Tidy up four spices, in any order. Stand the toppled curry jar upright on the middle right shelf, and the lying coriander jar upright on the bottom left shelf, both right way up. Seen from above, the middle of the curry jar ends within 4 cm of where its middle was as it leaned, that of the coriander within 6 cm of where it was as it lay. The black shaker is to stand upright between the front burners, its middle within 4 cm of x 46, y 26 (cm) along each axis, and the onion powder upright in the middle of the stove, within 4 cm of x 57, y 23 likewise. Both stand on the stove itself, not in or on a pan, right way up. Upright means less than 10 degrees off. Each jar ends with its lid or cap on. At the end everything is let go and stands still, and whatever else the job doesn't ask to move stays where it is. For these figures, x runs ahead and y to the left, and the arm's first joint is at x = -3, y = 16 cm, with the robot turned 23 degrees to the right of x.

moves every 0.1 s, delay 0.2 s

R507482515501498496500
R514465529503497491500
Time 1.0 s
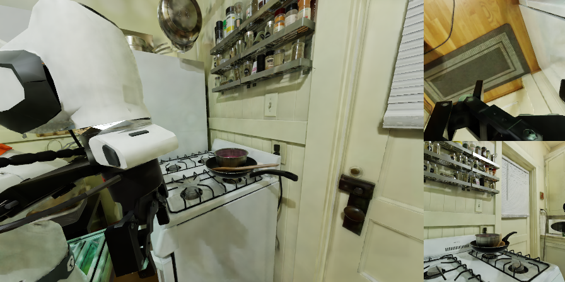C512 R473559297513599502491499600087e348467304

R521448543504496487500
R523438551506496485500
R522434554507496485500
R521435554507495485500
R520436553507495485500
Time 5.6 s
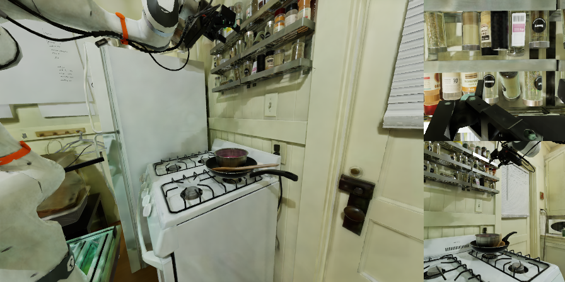C512 R528425407582527550448500585079e387457317

R539493527502486496487
R534491526502487496490
R535490528503487496489
R536489531503487496490
R528491528502488496493
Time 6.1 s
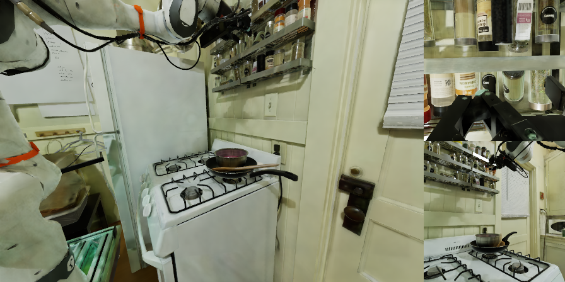C512 R541424411577523560438499579059e400458321

R527493531501490497500
R525495534500492498500
R517495528500493499500
R516496529500494499500
R514496528500495500500
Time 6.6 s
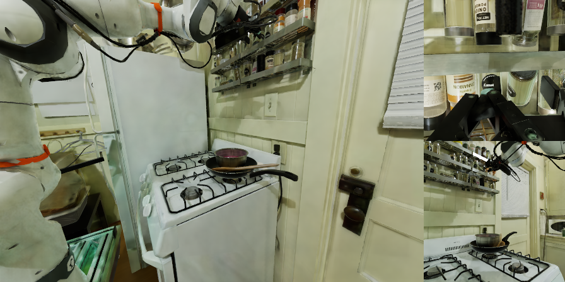C512 R553423418572518566432500574050e413462329

R509496525499495500500
R508497524499496500500
R508497522499497500500
R505498518
R505498516
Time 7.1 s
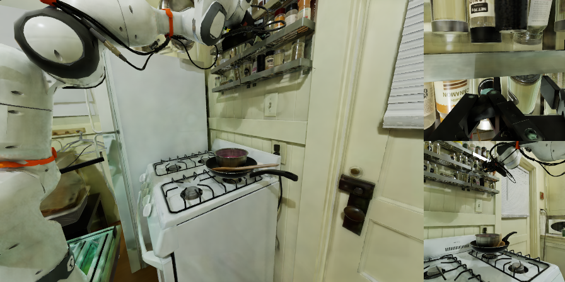C512 R559422425571517569430500572050e422467334

R504498515
R503498515
R503495514
R502492514
R501494512
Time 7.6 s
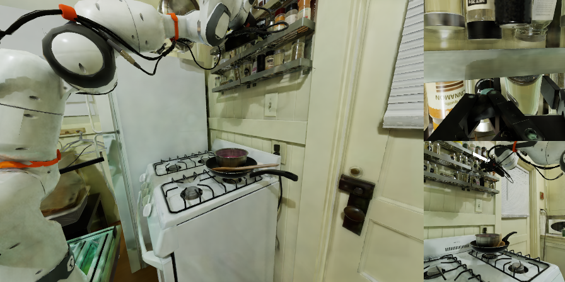C512 R562421428570517569430500571050e428471337

R500496510
R499500509
R498502508
R497503507498499501460
R497504507498499501460
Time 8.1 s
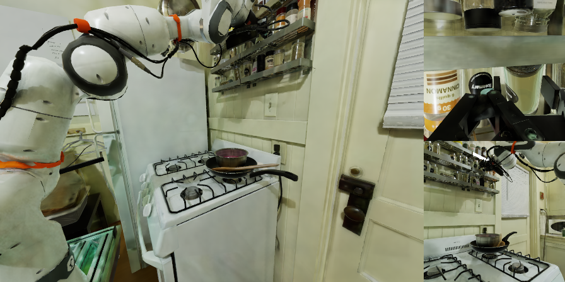C512 R563419429570516569430500571050e432475340

R497503506498499501460
R497503505499499501460
R498503504499499501460
R499503503500500501460
R499503502
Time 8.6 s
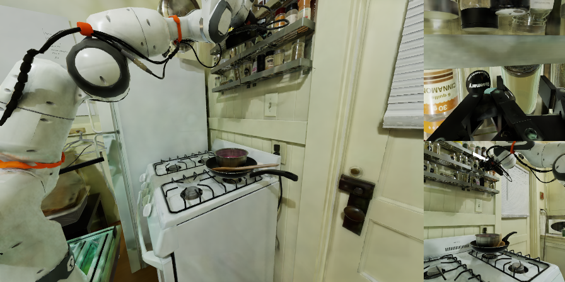C512 R562419430570518570429501571044e432476341

R499503502
R500503501
R500503500
R500503500
R500503500
